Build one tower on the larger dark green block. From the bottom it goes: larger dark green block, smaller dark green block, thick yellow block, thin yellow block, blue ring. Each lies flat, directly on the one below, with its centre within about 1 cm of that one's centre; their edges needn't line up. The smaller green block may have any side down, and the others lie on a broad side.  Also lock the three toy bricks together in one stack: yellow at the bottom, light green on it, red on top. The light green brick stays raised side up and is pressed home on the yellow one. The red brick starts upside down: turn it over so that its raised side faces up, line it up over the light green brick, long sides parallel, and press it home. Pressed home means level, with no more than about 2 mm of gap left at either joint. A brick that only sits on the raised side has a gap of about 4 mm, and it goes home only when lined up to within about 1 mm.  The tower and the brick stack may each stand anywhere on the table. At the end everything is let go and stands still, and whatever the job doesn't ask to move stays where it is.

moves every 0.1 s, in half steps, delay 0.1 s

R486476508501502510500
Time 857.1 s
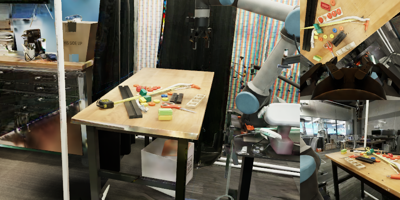C519 R567556618503600497583499556085

R469452516503504521500
R449412529505508536500
R440392536507510545500
R431362542508512552500
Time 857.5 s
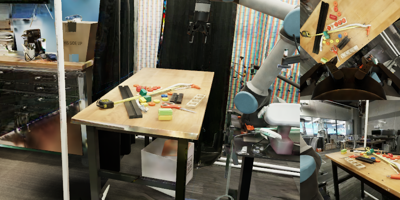C519 R561546622488599499584511554085

R429348545509510557500
R430328548511508561500
R433320547513506565500
R440308543514504568500
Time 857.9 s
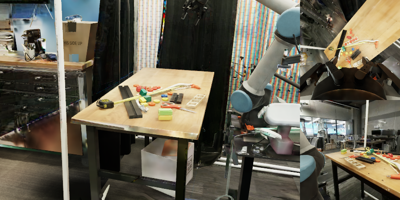C519 R548518630453588507578537550085

R447304543516500569500
R462300535520496569500
R472300530524492567500
R487306520528488565500
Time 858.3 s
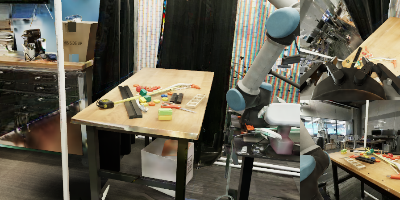C519 R539482637421559515556561556085

R499312516530486561500
R517326506536482556500
R529334499539480551500
R541352491546478540500
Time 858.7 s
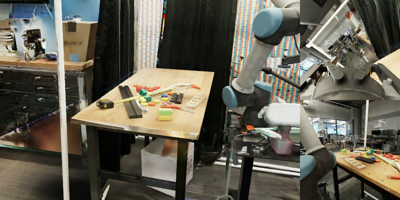C519 R539448639403522514525563573085

R549364486548478532500
R557388481552478519500
R560406479554480508500
R559432473559486492500
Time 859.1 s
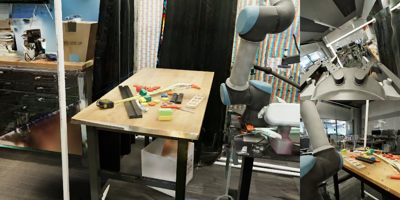C519 R548424636400501503503540592085

R556452474560494479500
R544478471563504467500
R536494468563510459500
R506526471562522447500
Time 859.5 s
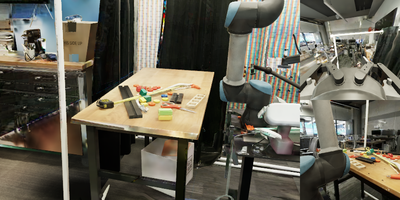C519 R558416630401514502503501600085

R484542473562530439500
R458568483552532436500
R453580492542526437500
R443598500530520436500
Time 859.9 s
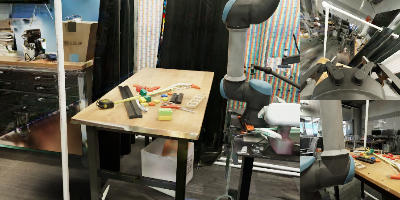C519 R554425625415544528512463592085

R442606499526516436500
R444612507513512442500
R447616509502510444500
R445632515496508443500
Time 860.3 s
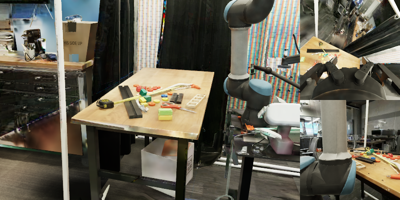C519 R544444625440567543502447585085

R444648517498506440500
R440658521496502443500
R441658522491498450500
R444654526485496455500
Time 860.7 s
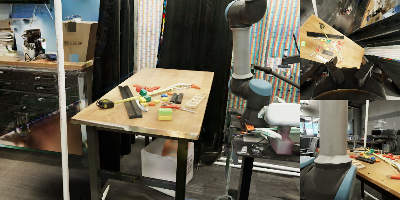C519 R533471628469585543485451586085

R445654527483496459500
R444654529480496464500
R443654530479494470500
R448648531476492473500
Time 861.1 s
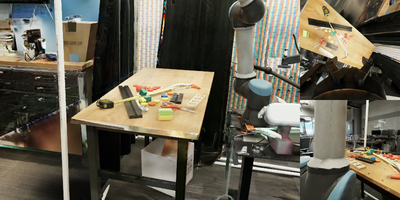C519 R523500632491594533472466590085

R450644530477492476500
R454634528478492479500
R455630526478492482500
R462614523479492484500
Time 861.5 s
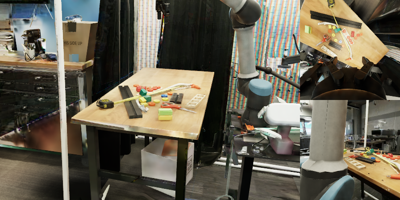C519 R515525638505598519464484592085

R467604522480494487500
R474582519485496490500
R479570518488496493500
R486538510495498497500
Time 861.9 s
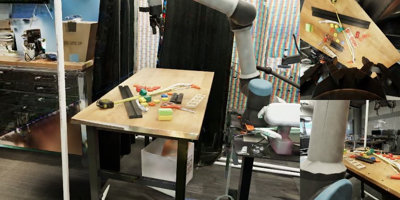C519 R510543641512599508460498591085

R494518506
hold
hold
hold
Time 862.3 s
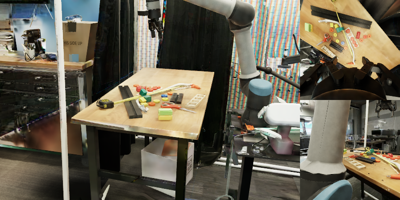C519 R509546642513599506459500591085

R488516504
R480532509499500497500
R461566518501502494493
R449588525504506490493
R436614531506508487483
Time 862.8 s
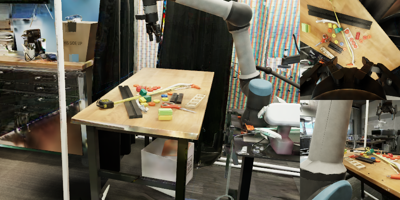C519 R504553644515599507459500591081

R435626532508510484490
R435634532507510481480
R437636529507512481490
R445638527506510483481
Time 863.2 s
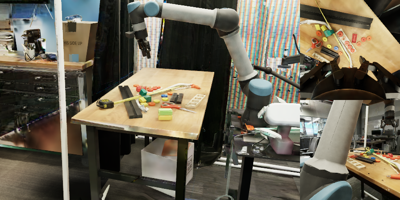C519 R493576649526596509465500594062

R452642524506510483491
R464632520506508487486
R472624515505508489495
R486592508503506492493
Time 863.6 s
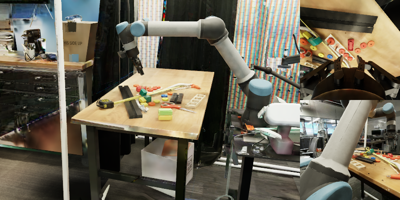C519 R485601653536593511470500595046

R492570505501504494500
R499534502
R499518502
R499504502
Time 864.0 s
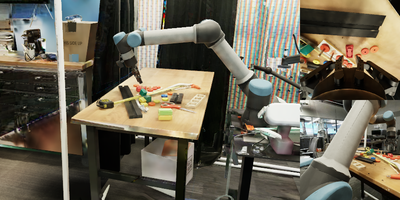C519 R484612654539591511472500596042

hold
hold
hold
hold
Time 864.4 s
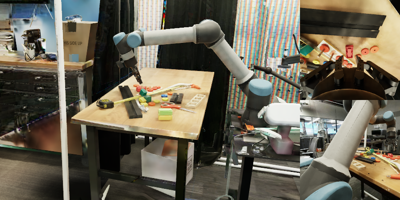C519 R484612654539591511472500596042

R503516499
R504534498
R504546498
R501544498
R501536498
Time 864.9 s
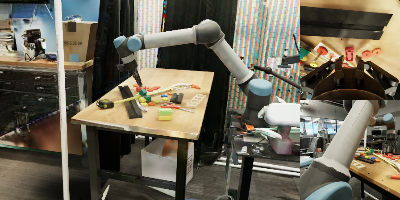C519 R484618654539591511473500596042

R501528498
R501514498
R501508498
R501502498500500500460
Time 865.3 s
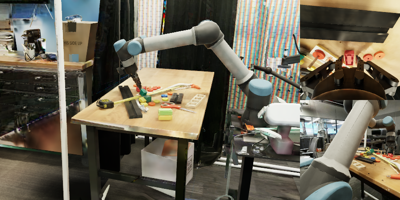C519 R484622654539591511473500596042

R501502498500500500460
R501500498500500500460
R501498498500498500470
R501476498500498500470
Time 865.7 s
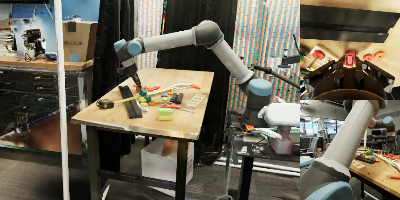C519 R484622654539591511473500596029

R501454498500500500470
R500410493498486511490
R500382486494472520490
R508380441482444540490
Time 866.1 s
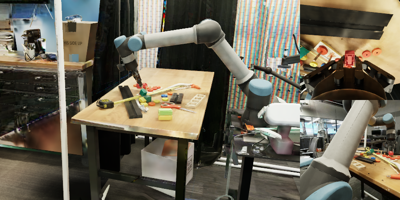C519 R484614653536592512468500595029

R518398400471428550490
R528430369459412554490
R528446369454410551490
R529470372444408545490
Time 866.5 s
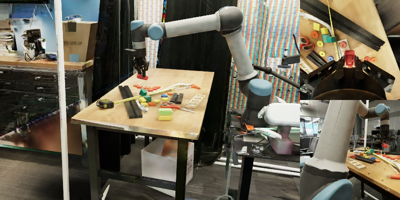C519 R488598637504600502430501571029

R527478373441410538490
R528486376434410527490
R532490378433410520490
R533500379429410508490
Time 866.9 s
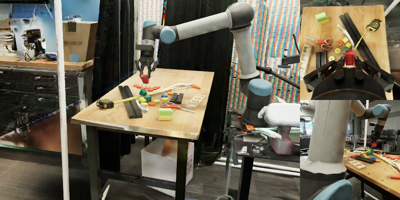C519 R493595614493592462402501522029

R534508378430410499490
R534524375431410485490
R536534371433410479490
R531558387445422475490
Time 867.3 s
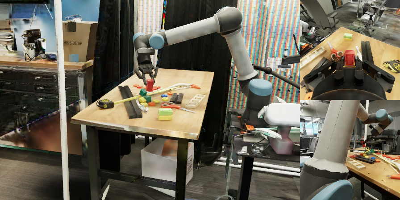C519 R500599592527567431406502465029

R526576405454432476490
R514576447474456481490
R505562473483472489490
R499530494495492497490
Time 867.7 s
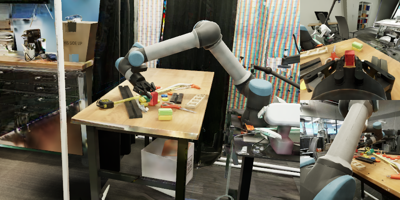C519 R505611578562542434427501432029

R499512494
R498496496
R498496499
R498496499
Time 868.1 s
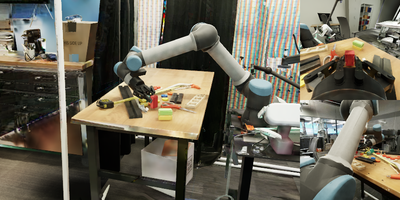C519 R505614577564540434428500430029

R498496499
R498496499
R498496499
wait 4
R501506498499500497490
R500512500498498496490
R500516500
R500516500
R500512500501500498516
R500510500501500498516
